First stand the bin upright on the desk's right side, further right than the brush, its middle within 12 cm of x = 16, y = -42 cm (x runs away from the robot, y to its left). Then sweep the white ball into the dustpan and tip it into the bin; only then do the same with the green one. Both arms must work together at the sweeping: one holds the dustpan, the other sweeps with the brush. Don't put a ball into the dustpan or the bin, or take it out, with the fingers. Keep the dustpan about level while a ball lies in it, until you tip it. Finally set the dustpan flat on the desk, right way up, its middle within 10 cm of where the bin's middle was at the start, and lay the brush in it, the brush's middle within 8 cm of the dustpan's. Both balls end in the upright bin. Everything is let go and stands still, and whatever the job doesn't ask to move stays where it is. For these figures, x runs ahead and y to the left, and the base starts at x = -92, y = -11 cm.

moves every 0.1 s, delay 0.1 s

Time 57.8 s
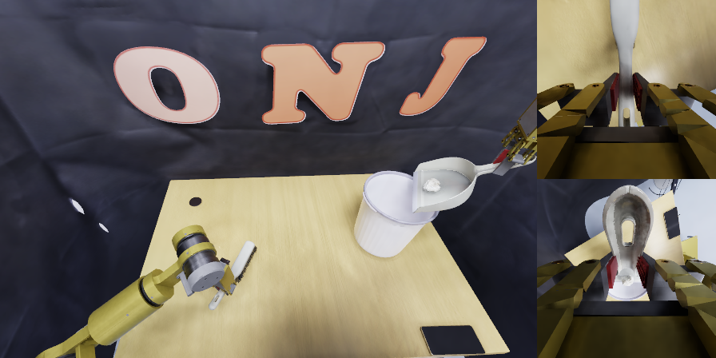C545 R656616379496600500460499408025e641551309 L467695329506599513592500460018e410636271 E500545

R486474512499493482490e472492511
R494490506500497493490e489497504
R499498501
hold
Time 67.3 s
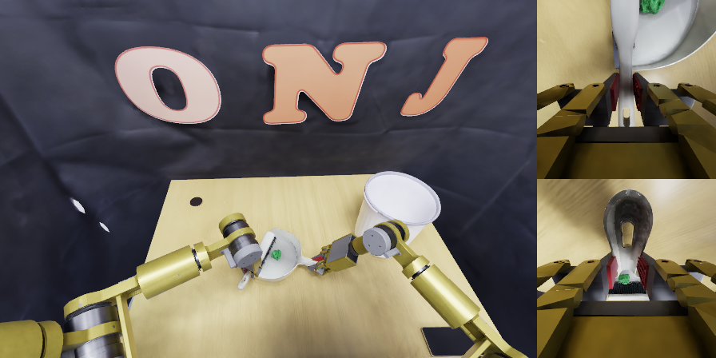C545 R539713358455587520459500409025e605637269 L484710349505599514591501458018e421623288 E500545

R511499495502500504490 L491491505
R512500495502501505490 L491491505
R512499495502501505490 L491491505
R512499495501500504490 L491491504
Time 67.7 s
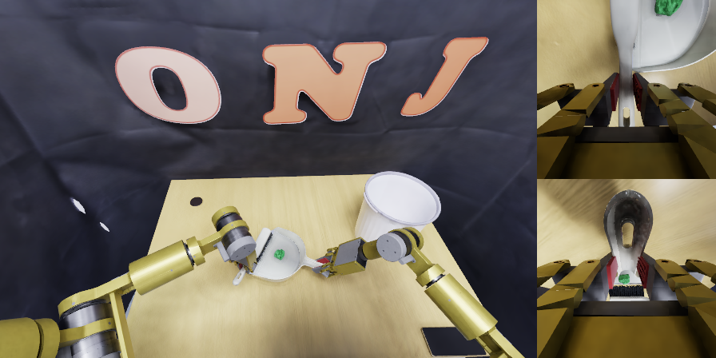C545 R543712356450584522459500409025e610638264 L481706351506599514591501458018e418623289 E500545

R507500497 L494494503
R506500498501500502490 L495495502e492498505
R507499497502500503490 L494494503e492498506
R508500496 L494495504
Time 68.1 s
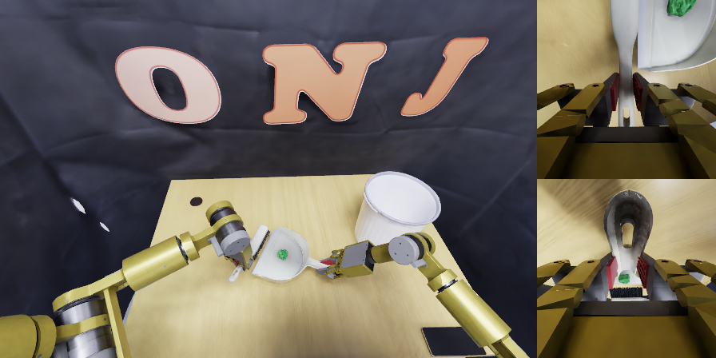C545 R546711355446581524459500409025e614639260 L478702352506599514591501458018e415622291 E500545

R504496498 L493494503
R501492500 L491492504
R500491500 L491491505
R500491500 L491491504
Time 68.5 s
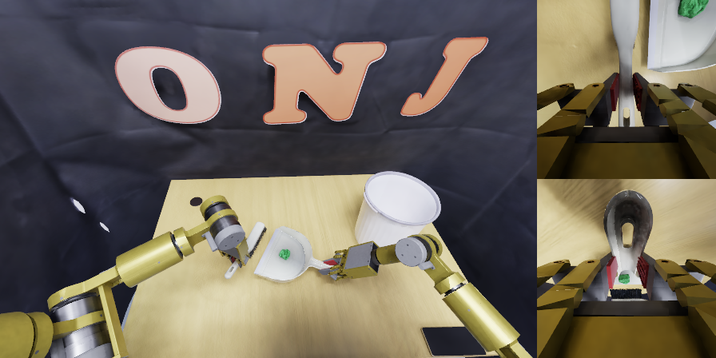C545 R548709354445580524459500409025e615639259 L474699354506599514591501458018e413622292 E500545

R500491500 L491490505
R500491500 L491490505
R500495500 L494495503
L498499501
